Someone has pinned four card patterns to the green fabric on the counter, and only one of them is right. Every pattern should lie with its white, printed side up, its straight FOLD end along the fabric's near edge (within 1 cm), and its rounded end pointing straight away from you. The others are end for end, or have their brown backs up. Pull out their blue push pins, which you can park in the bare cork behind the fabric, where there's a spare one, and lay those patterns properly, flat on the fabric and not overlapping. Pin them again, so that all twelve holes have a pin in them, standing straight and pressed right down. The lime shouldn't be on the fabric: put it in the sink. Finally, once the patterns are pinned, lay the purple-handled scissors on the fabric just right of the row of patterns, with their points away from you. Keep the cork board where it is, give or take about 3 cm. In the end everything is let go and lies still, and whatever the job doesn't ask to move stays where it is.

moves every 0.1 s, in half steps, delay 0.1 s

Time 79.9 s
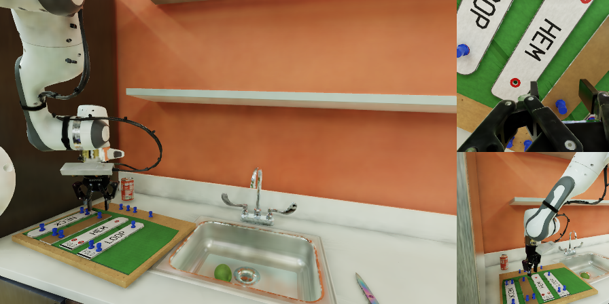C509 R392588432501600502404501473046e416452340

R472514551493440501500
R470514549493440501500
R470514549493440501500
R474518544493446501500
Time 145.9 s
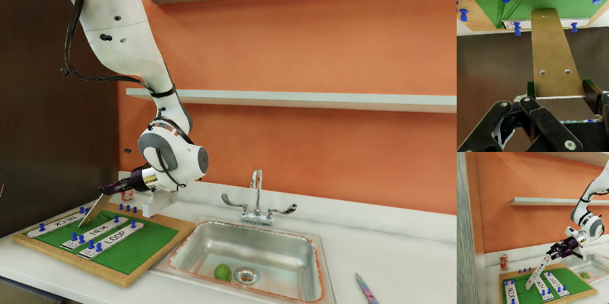C509 R412565418417545532464501407052e435445326

R552542459475502440490
R552540459475502440490
R550540463477502442490
R548538464477502442490
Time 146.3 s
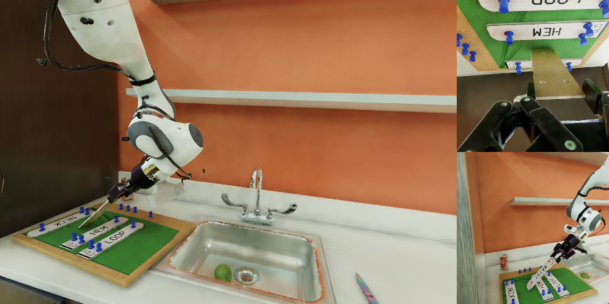C509 R419571415432568526465500406052e430443321

R546538468477502442490
R543536471478502441490
R543536473478504441490
R543534473481504441490
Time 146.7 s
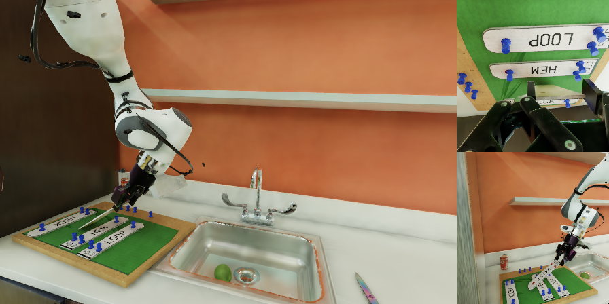C509 R424577412452586516465498406052e427442319

R542534476482504443490
R542534476483502444490
R541538480486502447490
R539542484487502449490
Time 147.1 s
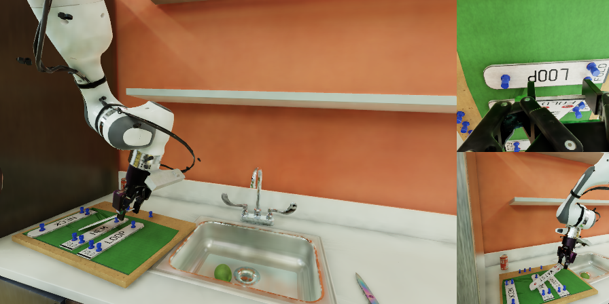C509 R429582409476597506465497406052e425442320

R531532488490506452490
R522518490491508456490
R495482491495522471490
R473448491501534482490
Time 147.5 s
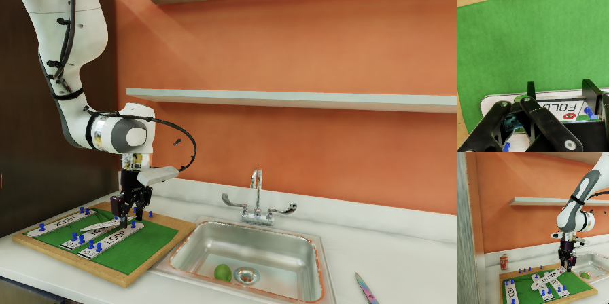C509 R432586406496600498462497408052e424442320

R458444485503546490490
R453448473502552493490
R451460465502554493490
R448470460502556493490
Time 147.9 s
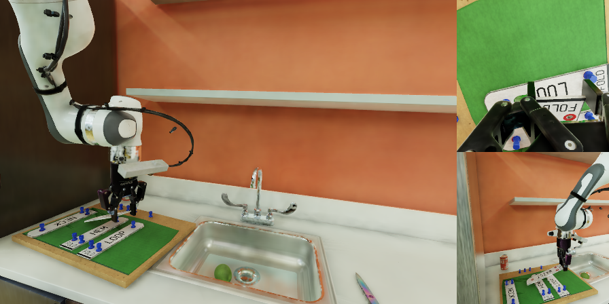C509 R425581405498600499441498419052e421441316

R445476460501556494490
R444478462502558496490
R439480469502558496490
R434480476502560496490
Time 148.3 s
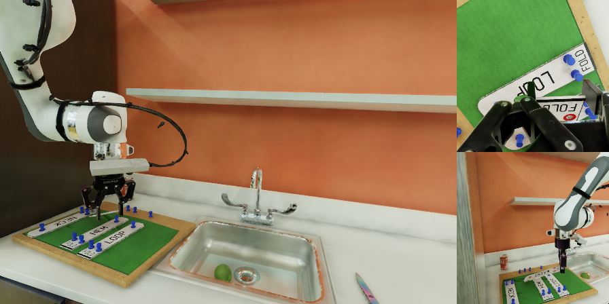C509 R416579401499600498421498438052e419439312

R426484485503560498490
R421486491502560499490
R418488496502558499490
R417490502502558499490
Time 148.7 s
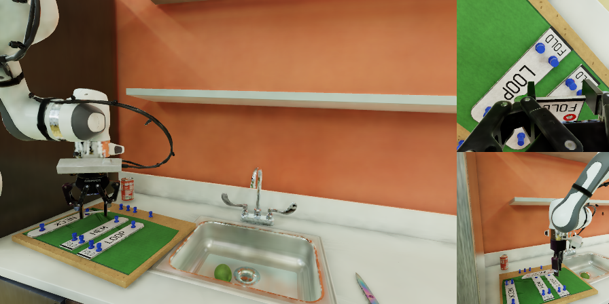C509 R405579400500600498407499463052e416439310

R415490506502560499490
R415490512502560499490
R413496516502560499490
R414502520502558499490
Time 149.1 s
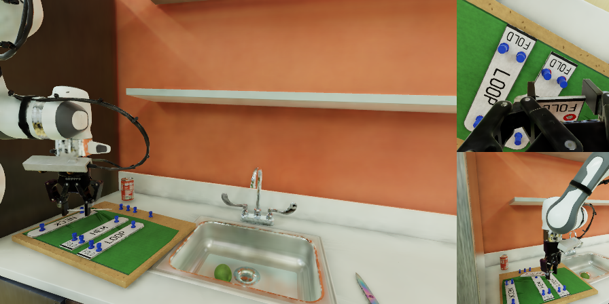C509 R394578400499600499401499488052e415439311

R414510527500558497490
R413516536500558497490
R415532537500554497490
R415546535500552497490
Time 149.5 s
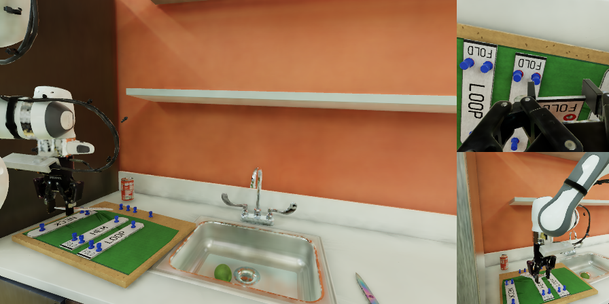C509 R380579403499600499402499521052e413441317

R438540529502536499490
R457556517503522500490
R475564507503512500490
R486566501504506499490
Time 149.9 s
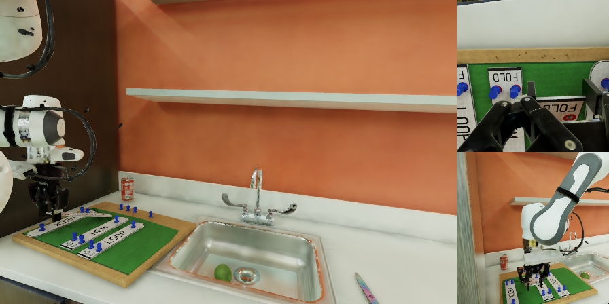C509 R372586404500600498406501535051e412444326

R489564499
R492556499
R493548501
R494538502
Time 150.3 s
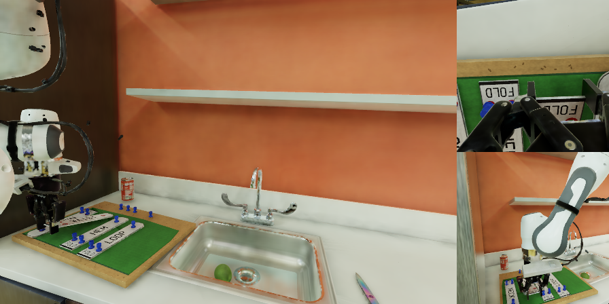C509 R371594403500600497407501536052e412447332

R495526504
R495520504506502501490
R495518504506502501490
R495518504506500501490
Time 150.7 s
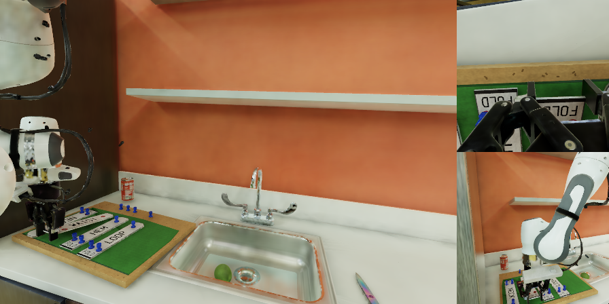C509 R371599402500600497407501536051e412449335

R494520502506500501490
R494522502
R494516502506502501490
R494510502
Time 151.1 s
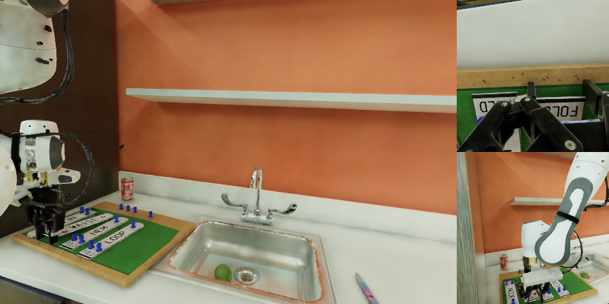C509 R371601402500600497407501536051e411450337

R495504504
R495502507506500501490
R495500507506500501490
R495500504
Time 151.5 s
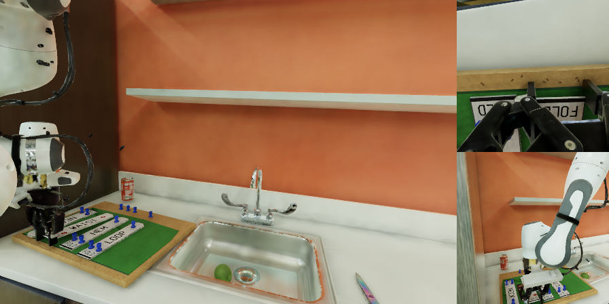C509 R371602402500600498407501536051e411450337

hold
hold
hold
hold
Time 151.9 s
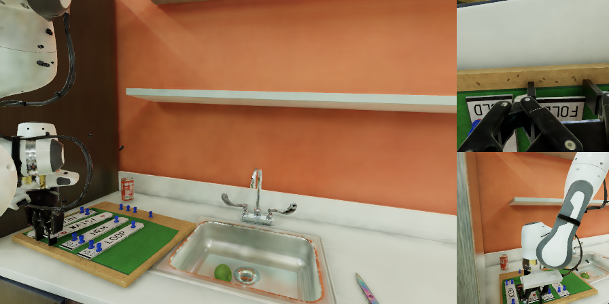C509 R370602402500600499407500536051e411450338

hold
R503498500500500500515
R503498500500500500515
R503498500500500500515
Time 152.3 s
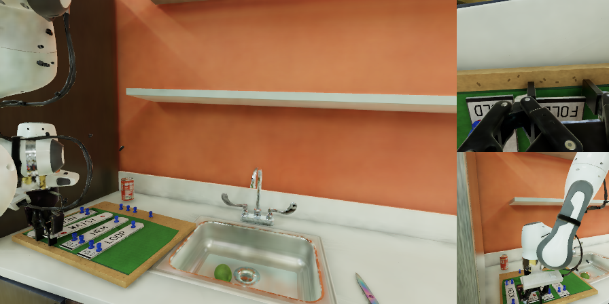C509 R370602402500600499407500536054e411450338

R502498499500500500510
hold
hold
hold
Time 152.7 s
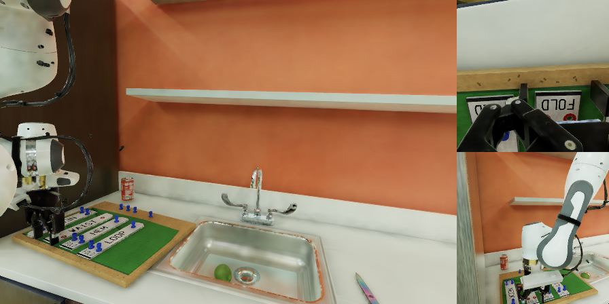C509 R370602402500600499407500536066e411450337

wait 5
R500476500
R500456500
R498434514500490500500
R497418522497480500500
R498434540496466498479
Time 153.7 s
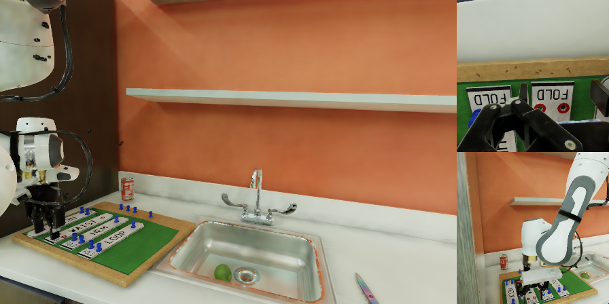C509 R370595405499600502406499533066e412448334

R495456558496456498479
R489482570493448498482
R486500578492446499491
R482510583490444500500
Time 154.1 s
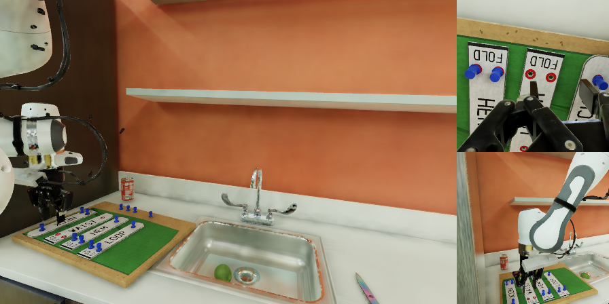C509 R370588412500600504401500514046e412447332

R481518589490442500500
R481520592490440500500
R481520595492440499500
R481518595492442499500
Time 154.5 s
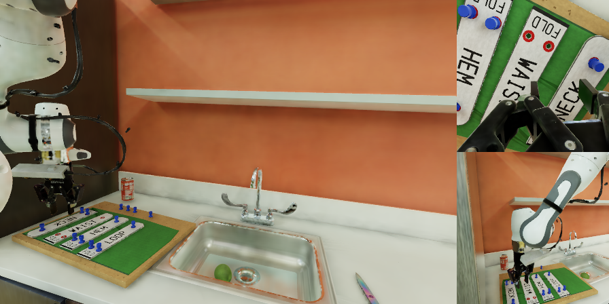C509 R368588425500600503402501483045e414452340

R481516595492442499500
R481516595492442499500
R481516595492440499500
R481516595492442499500
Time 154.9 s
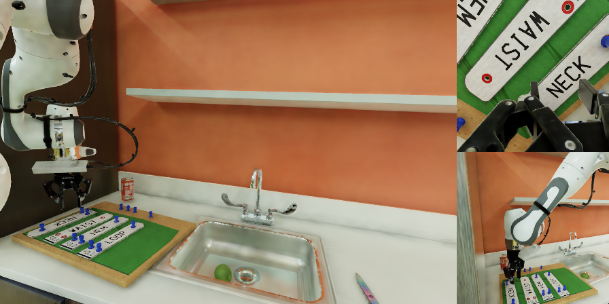C509 R367588435501600503409502459045e414457347

R481518595491442502500
R485518571491458502500
R487524561491464502500
R490528554493466501500
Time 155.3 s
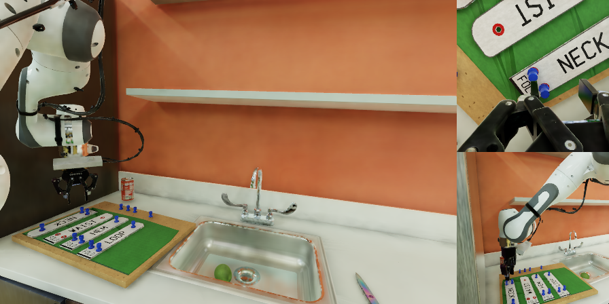C509 R365588448501600503423502436045e415464355

R490524542493474501500
R491532527493484501500
R495538517493490501500
R496542508493492501500
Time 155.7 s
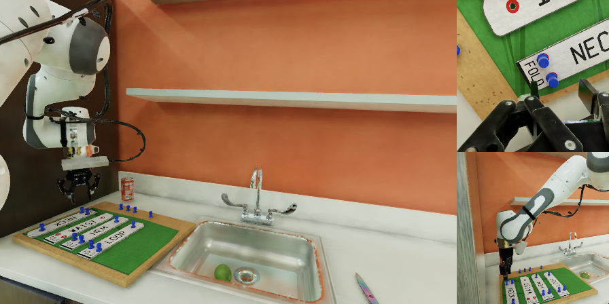C509 R365590452500600503429502429045e415468358

R495540507493494501500
R496536508494496499500
R495534509
R496530511
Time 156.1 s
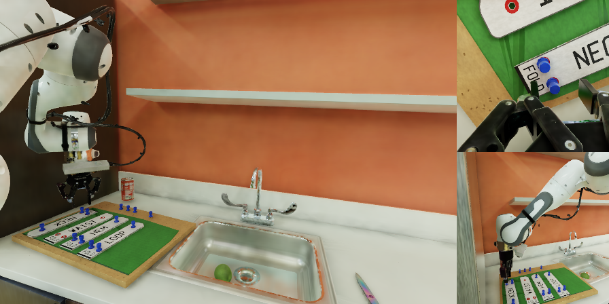C509 R365594451501600501431501428045e415470360

R496530511
R496530511
R494528512
R494524512
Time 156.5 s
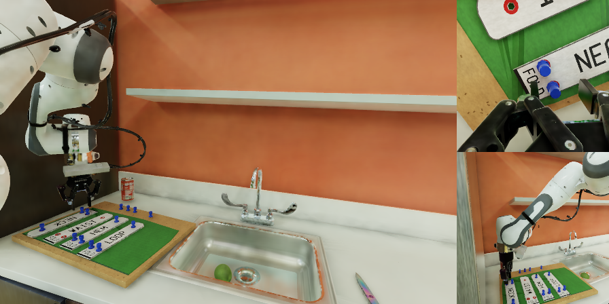C509 R365596451501600500431501428045e415471361

R496520514
R496518514
R496516514
R494516512
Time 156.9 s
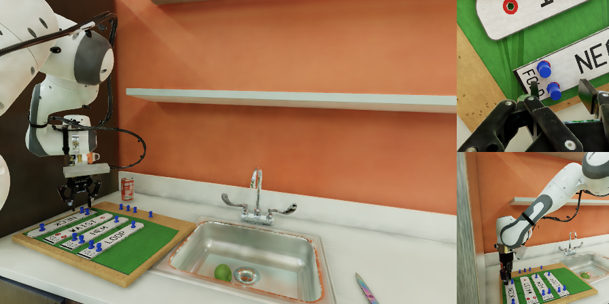C509 R365597451501600500431501428045e415472361

R496516511
R496512508
R498508504
hold
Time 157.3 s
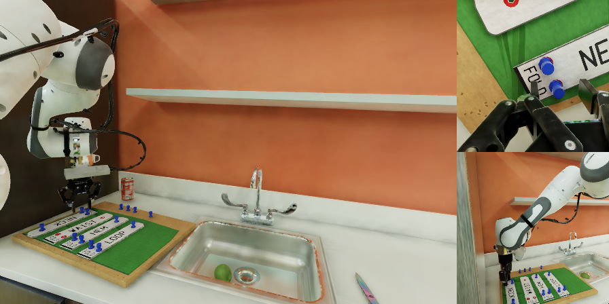C509 R364599452500600500431500428045e415474362

R502496499
R503494498
R505494496
R505496493
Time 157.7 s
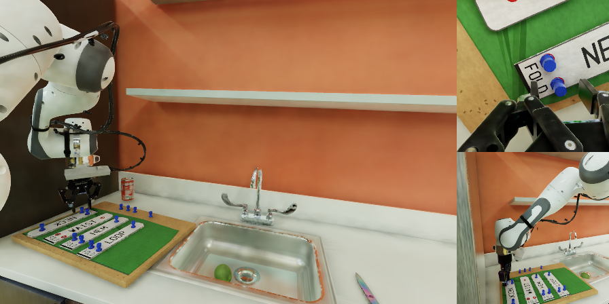C509 R364599453500600500431500427045e415475363

R505496493
R503496495
R503496495
R502496496
